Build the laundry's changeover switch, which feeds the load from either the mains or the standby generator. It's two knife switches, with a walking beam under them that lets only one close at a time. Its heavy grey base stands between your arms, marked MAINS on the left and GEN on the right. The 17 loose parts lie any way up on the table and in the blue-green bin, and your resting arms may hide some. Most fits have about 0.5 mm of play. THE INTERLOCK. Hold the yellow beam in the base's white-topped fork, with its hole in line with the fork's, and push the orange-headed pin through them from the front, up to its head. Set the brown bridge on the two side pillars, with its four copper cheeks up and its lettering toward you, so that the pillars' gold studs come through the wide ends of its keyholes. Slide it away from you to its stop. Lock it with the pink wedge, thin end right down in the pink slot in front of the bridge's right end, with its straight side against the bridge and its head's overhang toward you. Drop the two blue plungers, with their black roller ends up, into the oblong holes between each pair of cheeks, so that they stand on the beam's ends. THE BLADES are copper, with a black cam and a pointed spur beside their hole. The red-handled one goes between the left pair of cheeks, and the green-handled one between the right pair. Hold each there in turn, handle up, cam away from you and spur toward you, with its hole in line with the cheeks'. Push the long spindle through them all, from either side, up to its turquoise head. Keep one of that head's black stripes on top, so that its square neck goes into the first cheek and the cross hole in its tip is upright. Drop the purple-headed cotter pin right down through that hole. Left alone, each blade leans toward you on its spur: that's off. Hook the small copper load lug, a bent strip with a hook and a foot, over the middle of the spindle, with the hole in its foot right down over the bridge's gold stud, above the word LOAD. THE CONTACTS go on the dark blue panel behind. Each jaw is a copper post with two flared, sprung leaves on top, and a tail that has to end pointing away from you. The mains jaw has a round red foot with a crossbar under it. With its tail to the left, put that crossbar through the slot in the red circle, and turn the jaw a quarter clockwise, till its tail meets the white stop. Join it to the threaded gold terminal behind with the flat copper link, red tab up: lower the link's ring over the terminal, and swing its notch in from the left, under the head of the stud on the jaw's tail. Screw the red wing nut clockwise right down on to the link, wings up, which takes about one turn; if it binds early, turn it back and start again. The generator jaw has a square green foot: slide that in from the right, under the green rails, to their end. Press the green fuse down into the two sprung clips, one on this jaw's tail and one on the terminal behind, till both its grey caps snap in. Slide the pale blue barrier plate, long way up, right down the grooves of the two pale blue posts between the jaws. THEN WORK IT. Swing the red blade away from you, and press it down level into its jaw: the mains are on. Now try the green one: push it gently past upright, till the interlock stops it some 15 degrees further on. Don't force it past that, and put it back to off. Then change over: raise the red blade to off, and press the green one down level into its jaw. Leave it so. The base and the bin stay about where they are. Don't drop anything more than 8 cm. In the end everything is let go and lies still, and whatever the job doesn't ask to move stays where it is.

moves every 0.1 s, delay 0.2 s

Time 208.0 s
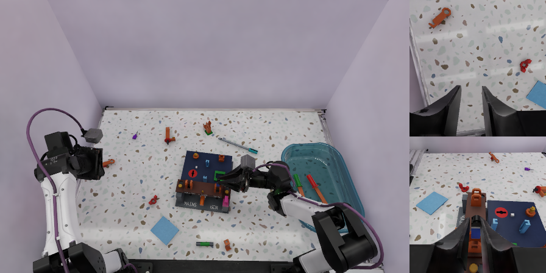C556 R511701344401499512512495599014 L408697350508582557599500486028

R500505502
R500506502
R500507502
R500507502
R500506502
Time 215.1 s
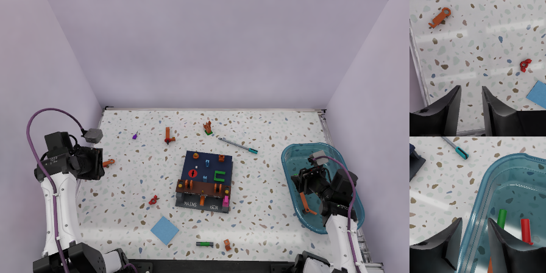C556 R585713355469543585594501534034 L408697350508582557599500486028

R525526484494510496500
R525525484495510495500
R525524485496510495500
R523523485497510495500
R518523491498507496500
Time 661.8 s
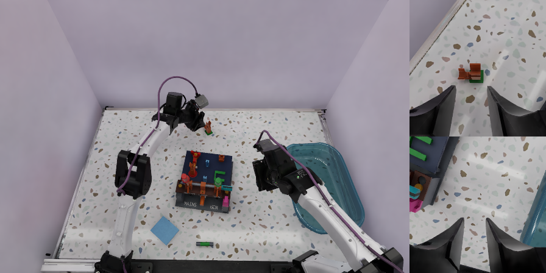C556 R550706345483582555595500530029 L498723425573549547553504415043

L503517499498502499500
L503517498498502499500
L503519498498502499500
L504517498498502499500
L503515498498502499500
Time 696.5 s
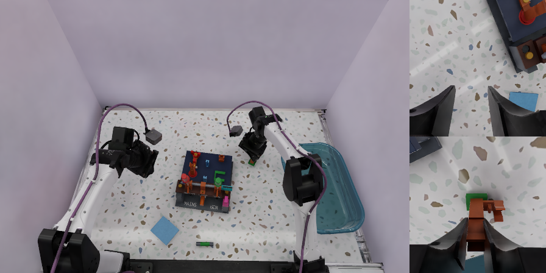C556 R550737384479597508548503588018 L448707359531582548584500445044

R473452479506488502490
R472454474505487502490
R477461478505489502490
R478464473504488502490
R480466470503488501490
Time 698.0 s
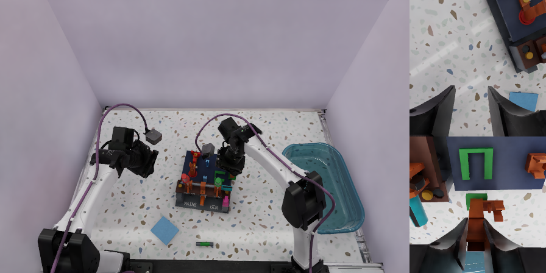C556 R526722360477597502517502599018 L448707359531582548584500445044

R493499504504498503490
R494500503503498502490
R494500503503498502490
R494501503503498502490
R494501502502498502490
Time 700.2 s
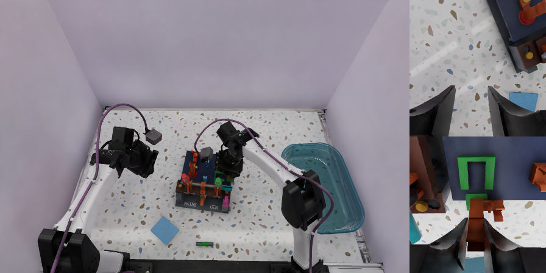C556 R525726360476597503515500599018 L448707359531582548584500445044

R500497501
R500497501
R500497501
R500497501
R500497501
R500497501
R500497501
R500498501
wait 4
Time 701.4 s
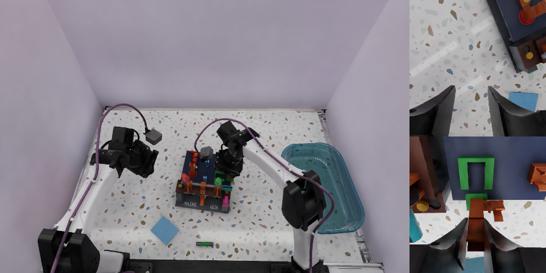C556 R525725360475597504514500599018 L448707359531582548584500445044

R500501500
R500502500
R499503500
R499504500
R498505500
R498506500
R498506499
R499506499
R499506498
R499506498
R499506498
R499506497
R500506497
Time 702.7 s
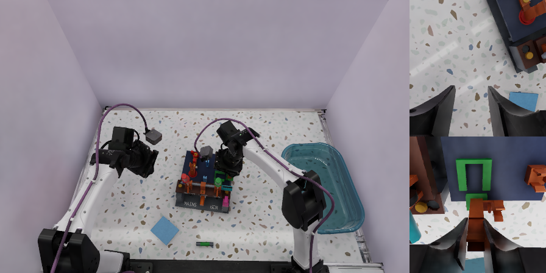C556 R524725361474596505514499599018 L448707359531582548584500445044

R500506497
R501506496
R501506497
R501505498
R501503499
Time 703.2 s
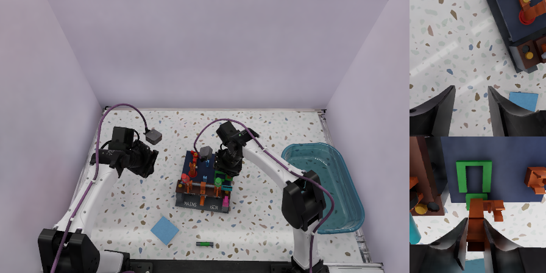C556 R524725360474597505514499599018 L448707359531582548584500445044

R501503499
R501503499
R501502500
hold
hold
R499501501
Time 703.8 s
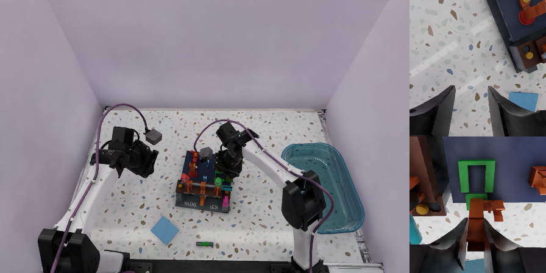C556 R524726360475597504515500599018 L448707359531582548584500445044

R499500501
R498500501
R497500501
R497500501
R496500502
R495500502
R495500502
R495500502
R495500502
R495500503
R495500502
R497500501
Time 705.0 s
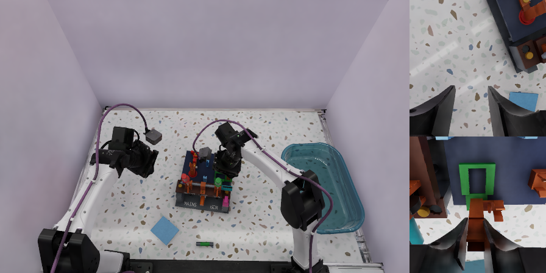C556 R522726360474597504515500599018 L448707359531582548584500445044

R498500501
R496500501
R493500501
R492500501
R492500501
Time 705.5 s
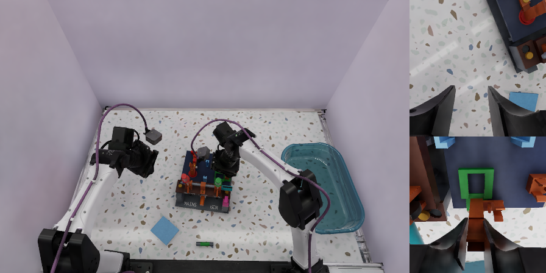C556 R521726361475597504515500599018 L448707359531582548584500445044

R492500501
R492500501
R492500501
R492500501
R492500501
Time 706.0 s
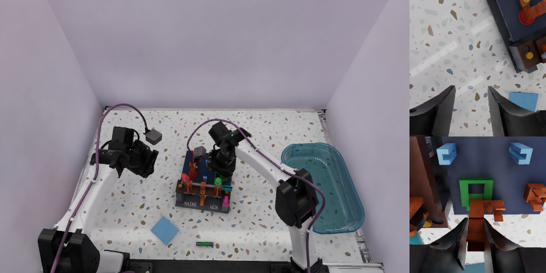C556 R517726361475597504514499599018 L448707359531582548584500445044

R492500501
R492500501
R492500501
R493500501
R493500501
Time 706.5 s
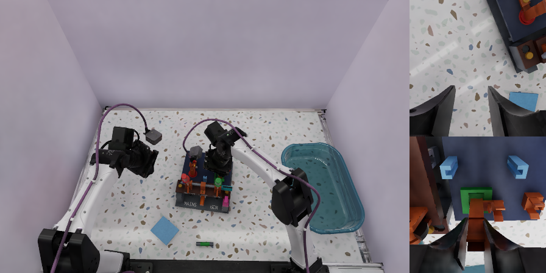C556 R514726362475597504514499599018 L448707359531582548584500445044

R492499501
R489499501
R490500501
R490499501
R490500501
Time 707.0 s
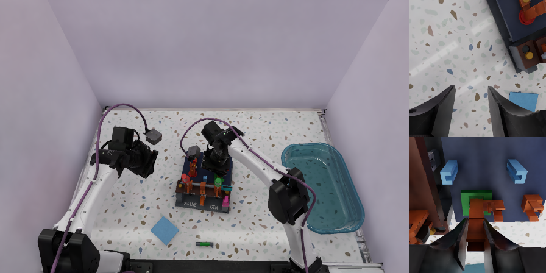C556 R514726362477597503515500599018 L448707359531582548584500445044

R490500501
R490500501
R490500501
R490500501
R491499501
R491500501
R496500500501500501490
R501500499500500500490
R501500500500500500522
R500500499500500500522
R500500499500500500520
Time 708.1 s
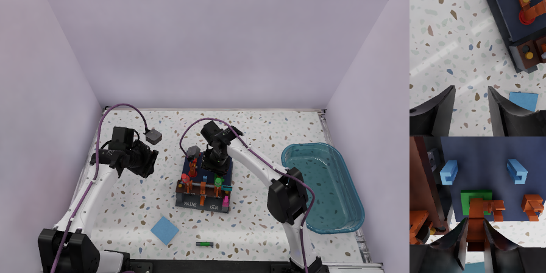C556 R514726362478597504515500599018 L448707359531582548584500445044

R504499500
R508498502
R510498502
R510498502
R509494501
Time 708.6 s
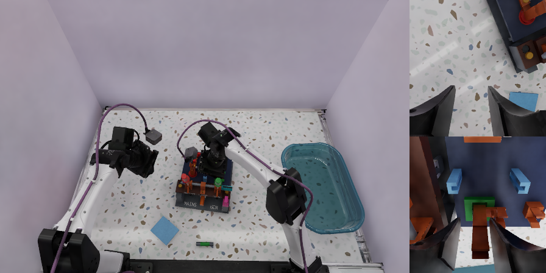C556 R511727361477597504514500599039 L448707359531582548584500445044

R509490499
R509483498501500499500
R509476497
R509465497
R511457497
R505447500506500504500
R501443502509500506500
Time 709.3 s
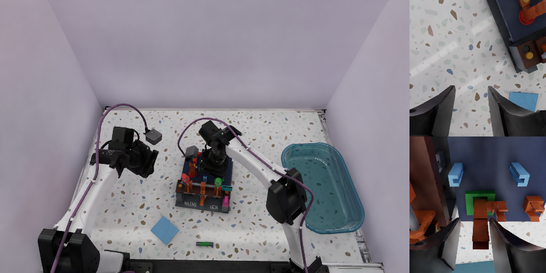C556 R512722361477597503515500599039 L448707359531582548584500445044

R494432500514500510500
R487420498518500514500
R484411493521499517500
R487430491517499513500
R485430489517499514500
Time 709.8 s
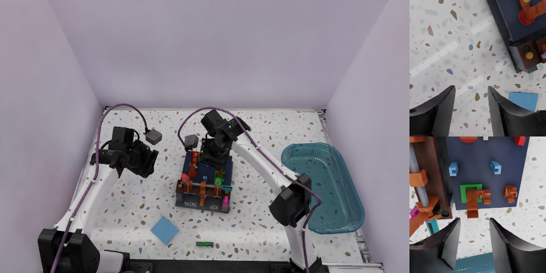C556 R509703363466593516516488598039 L448707359531582548584500445044

R486431487516500515500
R485424485518501517500
R484430474514500516500
R484438466510500513500
R485451462506499510500
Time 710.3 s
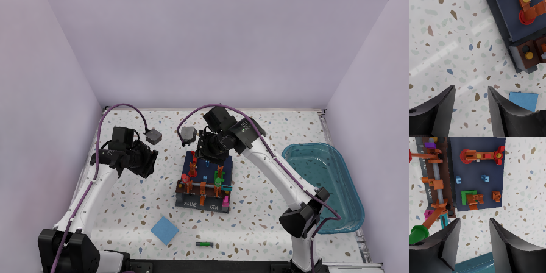C556 R503682357452583529516476596039 L448707359531582548584500445044

R486472459500499505500
R489487455495499500500
R490493453493500498500
R495492465496501499500
R494499467495501497500
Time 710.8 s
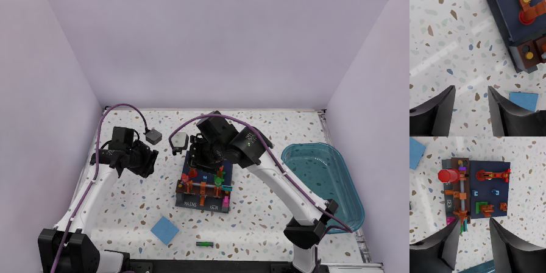C556 R495671342445579526513477597039 L448707359531582548584500445044

R494504466494500496500
R490505459493499495500
R491504467495499496500
R488512472496500496500
R487520476496500496500
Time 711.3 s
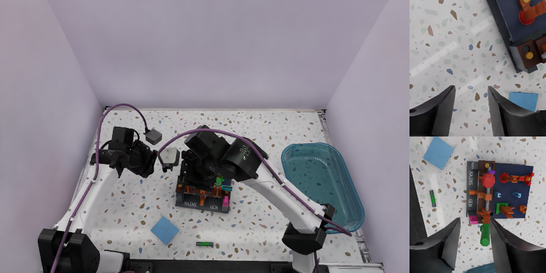C556 R490672327446582517508485599039 L448707359531582548584500445044

R482527474496499496500
R484519481
R487520486500500501500
R492525491501501501500
R495536489500501499500
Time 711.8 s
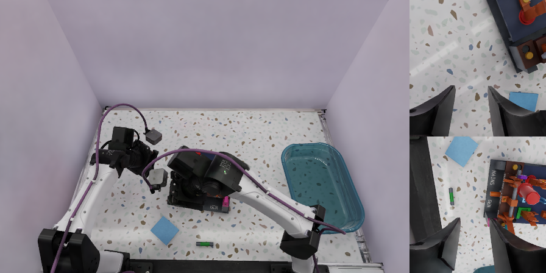C556 R485681317451587509504492600039 L448707359531582548584500445044

R493520491502501502500
R494515492503500505500
R498516493504501505500
R504525490503501504500
R501517492503501504500
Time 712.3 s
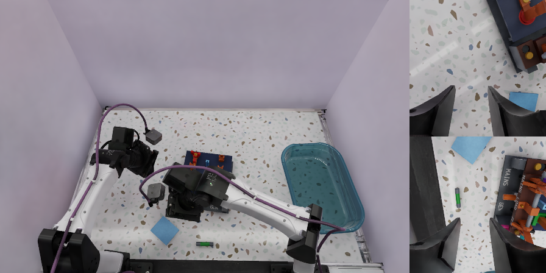C556 R486697313458591505503496600039 L448707359531582548584500445044

R501518492503500504500
R502520492503500504500
R508528489503500503500
R506519491503500503500
R505518491503500503500
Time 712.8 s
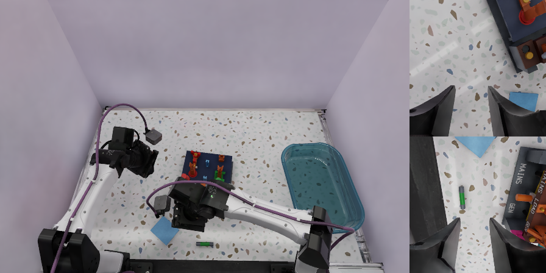C556 R491710308461592502503498600039 L448707359531582548584500445044

R506518492503500504500
R513526488502500502500
R511519491503500502500
R509519491503500503500
R508519492503500504500
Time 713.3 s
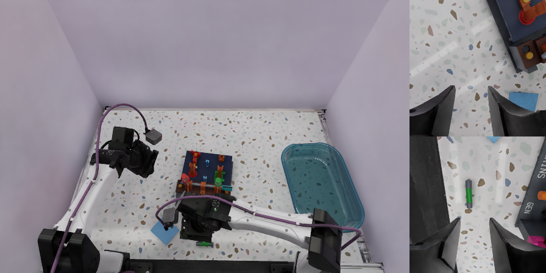C556 R497722303465594500502500600039 L448707359531582548584500445044

R510520492503500503500
R506519495503500502500
R499515499503501503500
R496514501503501503500
R497512501503501502500
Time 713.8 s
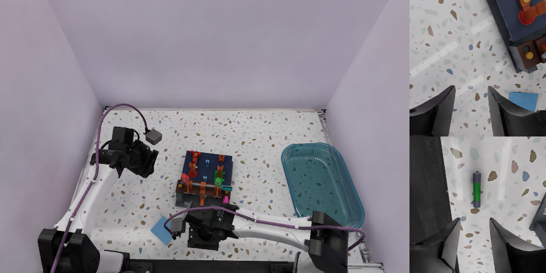C556 R500731300465594500501501600039 L448707359531582548584500445044

R499513501
R501514500502500499500
R502515499
R503515499502500497500
R504516499502500497500
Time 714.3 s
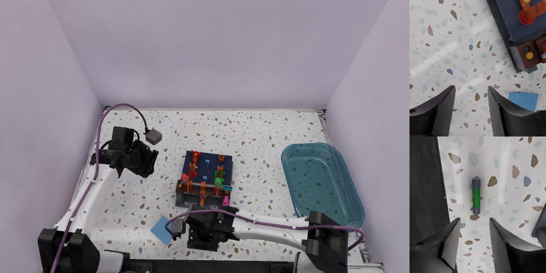C556 R499734300463593500502500600039 L448707359531582548584500445044

R504515499502500497500
R504512500
R503509500
R503507500
R503507500
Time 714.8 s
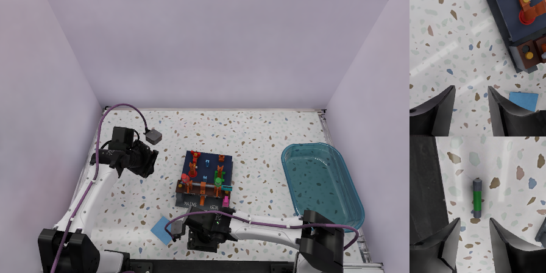C556 R500737300465594499501501600039 L448707359531582548584500445044

R504507500
R503506499
R502503500
hold
hold
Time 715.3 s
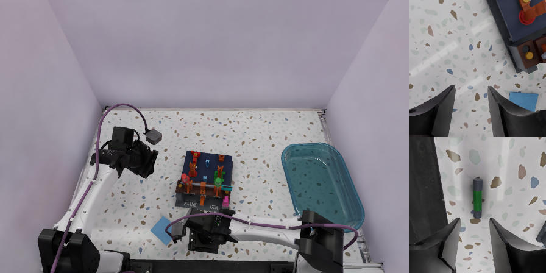C556 R500738299466594501501500600039 L448707359531582548584500445044

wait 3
R497507500
R494512500
R492516501
R492515500
R492511500
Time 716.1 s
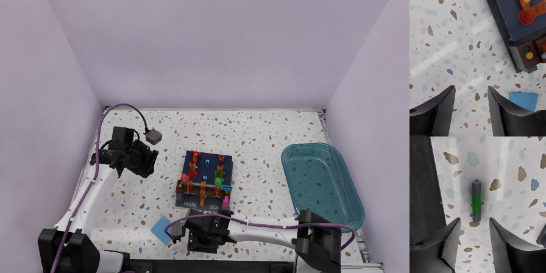C556 R500741300467594501501499600039 L448707359531582548584500445044

R493508501
R493507500
R494508500
R495506500
R496506500
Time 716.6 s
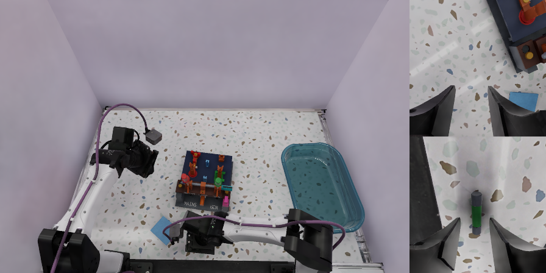C556 R498745300467594501501499600039 L448707359531582548584500445044

R497505500
R497504500
R498502500
hold
hold
